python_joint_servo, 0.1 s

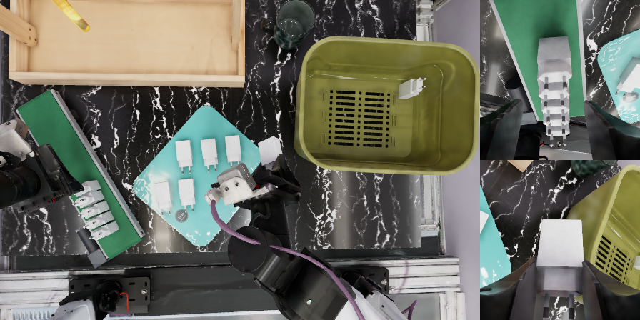R joints 54 84 61 -16 43 -12, 315 -78 215, 90 6 -44, 33 -75 58, 36. L joints 9 91 78 -71 1 -13, 267 341 156, 12 1 -99, 38 -93 4, 56. Camera 313 0 741, 1 -4 -100, -2 -100 4
right.servo_j([0.939, 1.460, 1.069, -0.276, 0.755, -0.206])
right.gripper.move(0.036)
left.servo_j([0.164, 1.580, 1.358, -1.233, 0.015, -0.231])
left.gripper.move(0.056)

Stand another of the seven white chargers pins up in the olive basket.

right.servo_j([0.830, 1.418, 1.175, -0.394, 0.624, -0.349])
right.gripper.move(0.025)
